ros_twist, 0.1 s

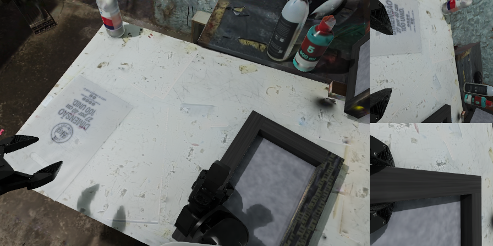R 404 23 16, 65 -17 -74, -26 -97 0, 56. L 271 453 227, 78 -28 -56, -35 -94 -2, 92. Camera 140 49 867, 44 15 -89, 33 -94 0

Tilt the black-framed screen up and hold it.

right_twist: {linear: {x: 0.003, y: 0.003, z: 0.000}, angular: {x: 0.00, y: 0.00, z: -0.02}}
right_gripper: {position: 0.015}
left_twist: {linear: {x: 0.000, y: 0.000, z: 0.000}, angular: {x: 0.00, y: 0.00, z: 0.00}}
left_gripper: {position: 0.092}
